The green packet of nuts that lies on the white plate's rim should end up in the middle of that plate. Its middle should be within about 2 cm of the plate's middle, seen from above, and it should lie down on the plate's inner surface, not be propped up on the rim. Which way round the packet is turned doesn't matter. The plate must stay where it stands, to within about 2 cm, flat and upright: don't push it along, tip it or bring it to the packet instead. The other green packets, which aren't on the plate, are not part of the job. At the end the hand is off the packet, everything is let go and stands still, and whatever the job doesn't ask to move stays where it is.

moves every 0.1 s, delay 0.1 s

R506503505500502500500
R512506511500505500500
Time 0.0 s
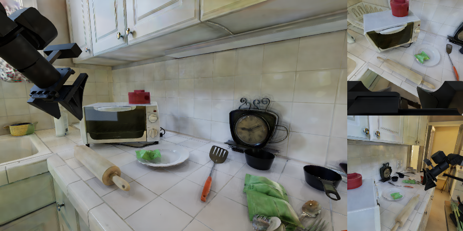C510 R429516362518569570597500474075

R520512520501511499500
R530519528501517499500
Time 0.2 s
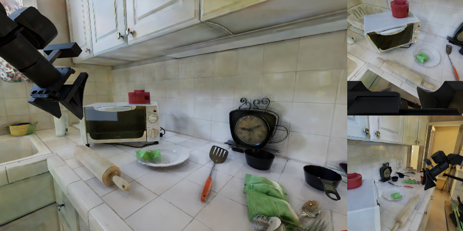C510 R429516364520568571596500473075

R530522526500518499500
R534525527499522499500
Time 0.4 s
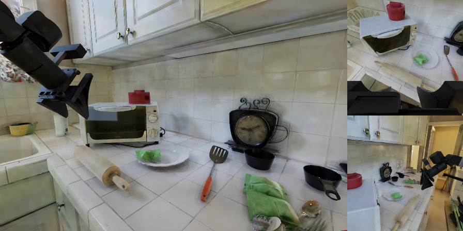C510 R433518368525567570594500466075

R535526526500525499500
R538528528500529498500
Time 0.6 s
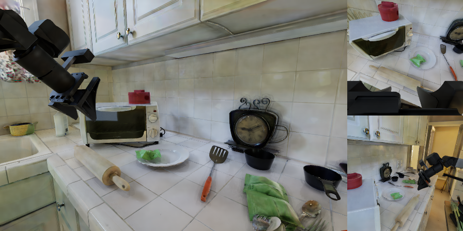C510 R437520371532566568591500458075

R538527529501530498500
R538524528502531497500
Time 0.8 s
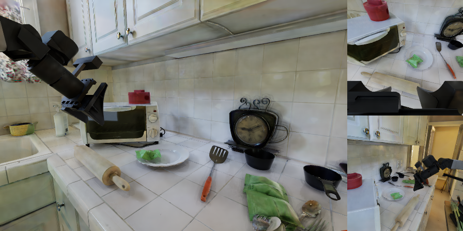C510 R442525375541567563584499446075

R537521528503531497500
R537522527503532497500
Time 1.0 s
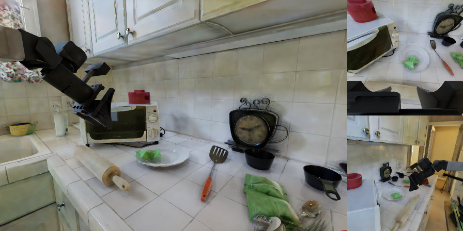C510 R448527379550565557576498435075

R537525527503532497500
R534528524502529497500
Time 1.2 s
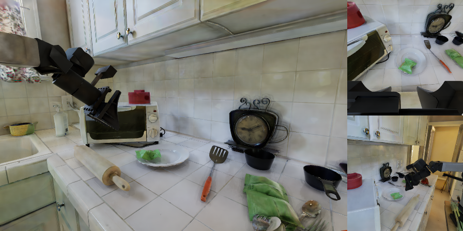C510 R453529384558563551566499425075

R530528520501525497500
R526526516501521498500
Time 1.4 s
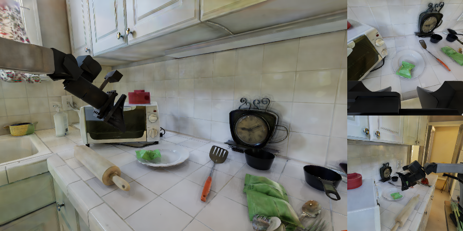C510 R457532388565562544557499418075

R519520510500516498500
R515519507500513499500
